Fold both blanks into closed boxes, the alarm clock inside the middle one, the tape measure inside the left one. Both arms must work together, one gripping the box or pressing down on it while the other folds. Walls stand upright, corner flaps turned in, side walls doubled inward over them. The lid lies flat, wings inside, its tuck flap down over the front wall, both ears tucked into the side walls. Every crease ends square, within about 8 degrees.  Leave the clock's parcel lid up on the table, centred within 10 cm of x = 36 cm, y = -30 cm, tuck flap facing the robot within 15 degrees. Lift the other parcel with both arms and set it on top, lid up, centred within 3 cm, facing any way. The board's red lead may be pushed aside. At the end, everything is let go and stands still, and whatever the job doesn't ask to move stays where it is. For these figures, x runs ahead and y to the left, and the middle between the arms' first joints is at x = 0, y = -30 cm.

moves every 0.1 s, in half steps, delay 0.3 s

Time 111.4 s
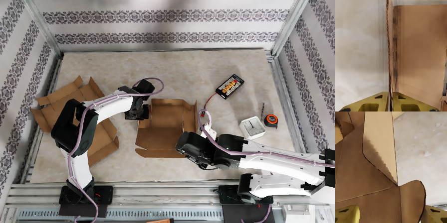C560 R512699328467585541580548465049 L464731379494596526600507498001

R521512495498482465500
R523514494497480464500
R525514495497480462500
R524514493497480462500
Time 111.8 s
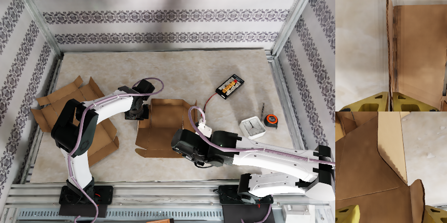C560 R510698328471587540586543470049 L464731379494596526600507498001

R525514491497480462500
R529512493497480462500
R529512493498480461485
R529510493498480461485
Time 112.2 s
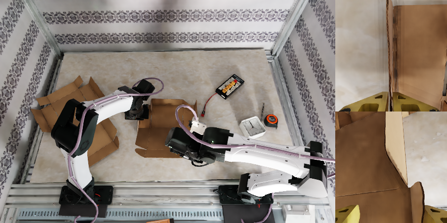C560 R509698328478590538593530480049 L464731379494596526600507498001

R529510493498480461491
R531510494498480461500
R533510493499480459500
R533510493498478458500
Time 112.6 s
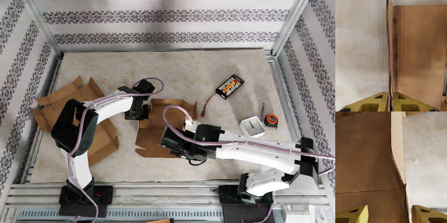C560 R509698328485592536597520489034 L464731379494596526600507498001

R532510492497486467500
R532508495499494477500
R533508493499498481500
R531508494500500484500
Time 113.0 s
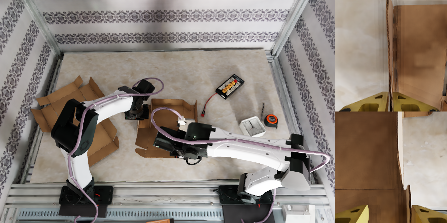C560 R508699328494593535600507499034 L464731379494596526600507498001

R531508494500500484500
R528508495499500486500
R521506495498500490466
R515506497499500493466
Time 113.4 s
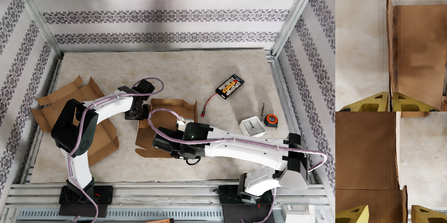C560 R509699328496594535600504500034 L464731379494596526600507498001

R508506498499500497488
R505506498
R504506500
R505506498
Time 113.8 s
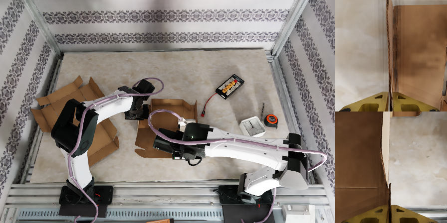C560 R512699328500594535600500501000 L464731379494596526600507498001

R504504500
R504504500
R504500502
hold
hold
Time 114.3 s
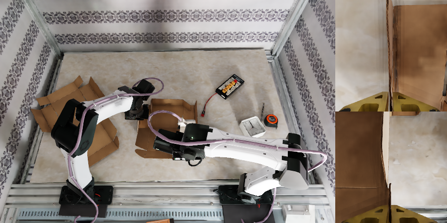C560 R512700327501594535600499501000 L464731379494596526600507498001

hold
R502498501500502500530
R502498501500502500530
R500498500500502500519
hold
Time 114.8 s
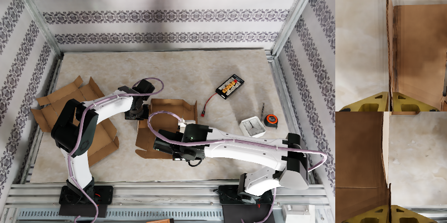C560 R512700327501594535600498502005 L464731379494596526600507498001

R497496501
R497496501
R498460487
R496424473
R514424499495502504520
R535450528488502501520
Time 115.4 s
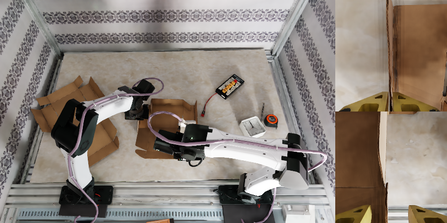C560 R513700327502594534600497501029 L464731379494596526600507498001

R543486530487502495511
R541506533484496496500
R532518533482488500500
R536530547478488502500
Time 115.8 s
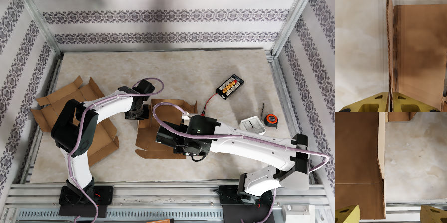C560 R516691329502594534600499497049 L464731379494596526600507498001

R522530539482488504500
R509528543485484508500
R505528550484482509500
R513534564484486509500
